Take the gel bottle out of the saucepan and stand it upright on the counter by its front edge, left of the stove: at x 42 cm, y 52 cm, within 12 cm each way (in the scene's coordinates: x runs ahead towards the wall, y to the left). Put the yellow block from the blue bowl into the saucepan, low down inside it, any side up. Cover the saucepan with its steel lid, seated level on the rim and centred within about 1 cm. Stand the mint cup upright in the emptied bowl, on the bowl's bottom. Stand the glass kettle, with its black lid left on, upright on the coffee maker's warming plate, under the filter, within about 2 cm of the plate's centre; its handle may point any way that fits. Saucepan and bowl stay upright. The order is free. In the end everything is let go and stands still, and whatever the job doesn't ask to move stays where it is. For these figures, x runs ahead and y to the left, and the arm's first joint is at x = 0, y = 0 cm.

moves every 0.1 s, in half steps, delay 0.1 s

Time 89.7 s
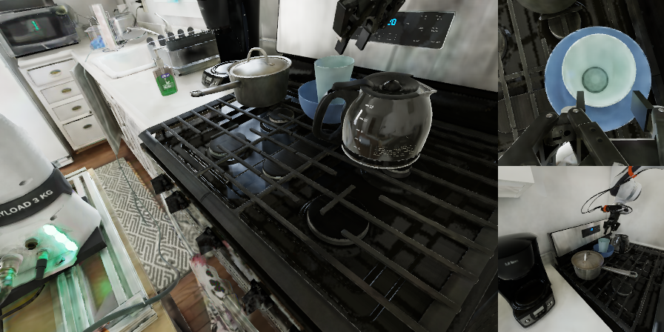C538 R546545391479593531589506545050e445453348

R448502456471462468500
R444502454471462468500
R444500456473462468500
R442500457473460468500
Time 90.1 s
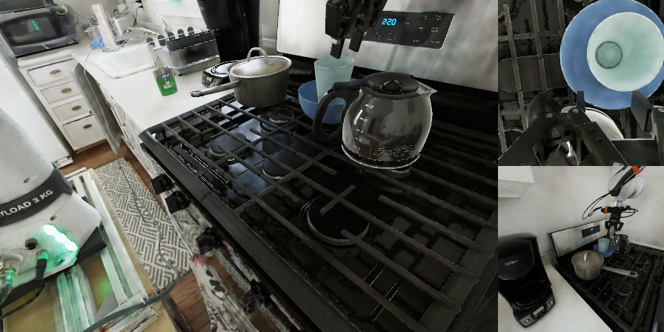C538 R541544384492599509581501559050e434445348

R442498457475460468500
R442496459475460468500
R441494461477460468500
R441494463477460468500
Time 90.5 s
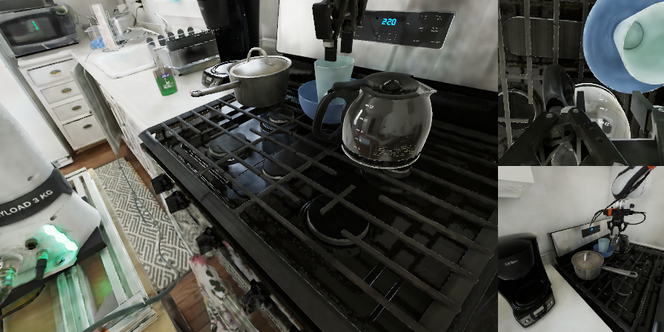C538 R537543378507599493569500573050e424439343

R441492467479460468500
R441492471479460468500
R442490473481460465500
R444490475481460465500
